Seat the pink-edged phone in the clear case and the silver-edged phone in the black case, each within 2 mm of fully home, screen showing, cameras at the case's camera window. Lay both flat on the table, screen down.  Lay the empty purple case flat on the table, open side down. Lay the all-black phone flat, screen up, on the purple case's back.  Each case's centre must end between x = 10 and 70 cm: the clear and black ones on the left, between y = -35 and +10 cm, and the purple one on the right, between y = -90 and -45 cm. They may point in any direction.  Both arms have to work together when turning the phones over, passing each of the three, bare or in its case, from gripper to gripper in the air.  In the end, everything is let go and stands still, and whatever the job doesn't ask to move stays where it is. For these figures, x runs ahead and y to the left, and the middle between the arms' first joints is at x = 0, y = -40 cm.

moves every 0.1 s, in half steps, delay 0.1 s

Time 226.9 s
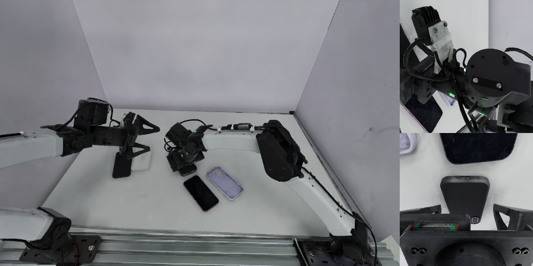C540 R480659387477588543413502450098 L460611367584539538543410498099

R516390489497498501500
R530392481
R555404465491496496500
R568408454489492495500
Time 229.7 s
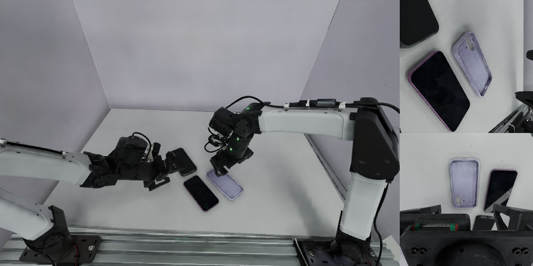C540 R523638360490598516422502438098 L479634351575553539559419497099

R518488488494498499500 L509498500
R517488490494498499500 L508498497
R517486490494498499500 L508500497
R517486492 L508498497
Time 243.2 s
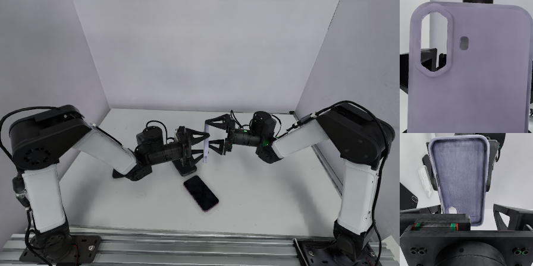C540 R504613382402502518498400503098 L506615368593500536499400501076

R592488479 L502494496503502503490
R587488470 L506498492506504507490
R590496463500494500500 L509504489508506512490
R593496462498494499500 L517512481511510520490
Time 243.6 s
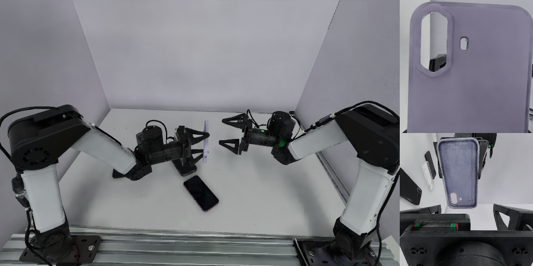C540 R519611381402501520499400502098 L506615368593501536500400500076

R594496460498494499500 L523522473510514526490
R592496459498492499500 L527530468512516532490
R565502465498492499500 L522528470508514526490
R564506464496492498500 L523532467510514528490
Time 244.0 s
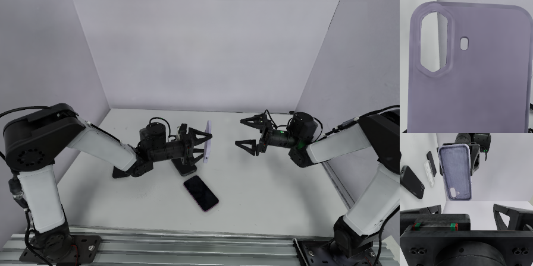C540 R533608377402500521500400500098 L508616368594507534510401494076

R567508462495492498500 L522536464509516530490
R586508459495494498500 L525534463511516535490
R567506466495494498500 L521524468508514527490
R558512467492492499500 L522532464512516533490
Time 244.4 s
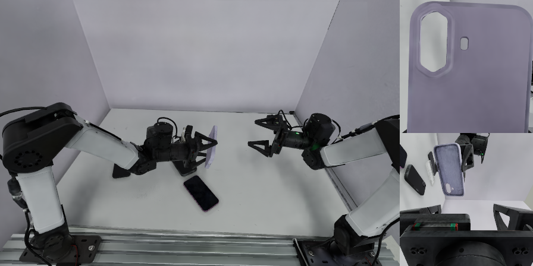C540 R544606374402499521500400498098 L511620365594518529522403489076

R553518464488490497500 L527544459513518541490
R543522471486492498500 L531552455516520548490
R527518477488494497500 L534558452518522554490
R507520479487492499500 L529570454518520558490
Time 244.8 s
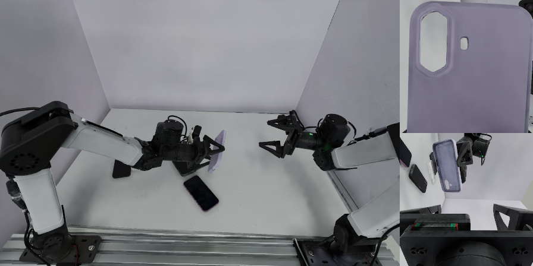C540 R552605372402499520500400496098 L516621360593530523534408480076

R503524484487494499500 L524584456519518561490
R504524486487496499500 L520598454518518564490
R503524488487498499500 L517612455516518568490
R503520493489498500500 L515612456517518571490
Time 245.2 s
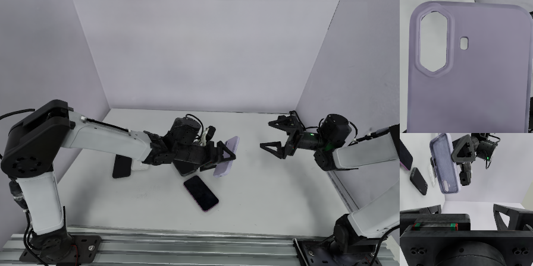C540 R552606370402500518500400498098 L523623354587545518549420465076

R503514497492500499500 L512604457518518569490
R504508502 L510600456518518569490
R502506501 L507600455518518569490
L504600456520518570490
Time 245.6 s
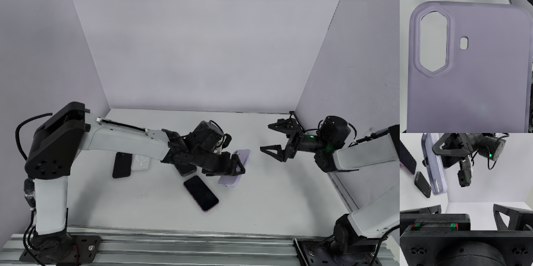C540 R552608369402501517499400503098 L530631348574566516564440451076

L498602455520518570490
L495600456520518570490
L492598457521518572490
L492596459521518572490
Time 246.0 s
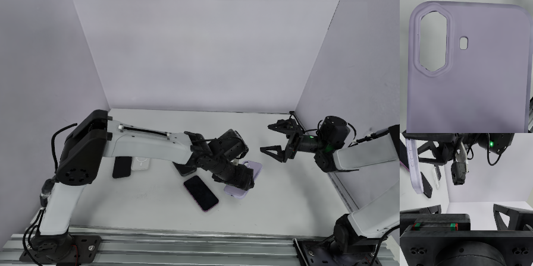C540 R552608369402501517499400503098 L536637343560578517570459441076

L488596458521518572490
L476600461518516569490
L466600468517512562490
L455586478512508551490
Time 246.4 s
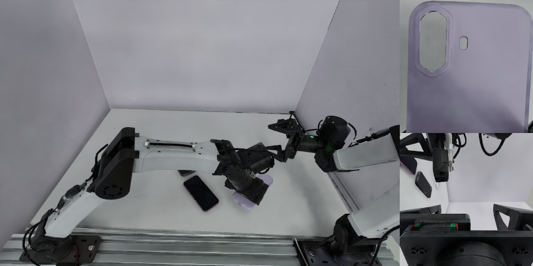C540 R552608369402501517499400502098 L543644338544587520570480432076

L453578488508504541490
L457568494506502531490
L467562495505500524490
L472562494504500521490
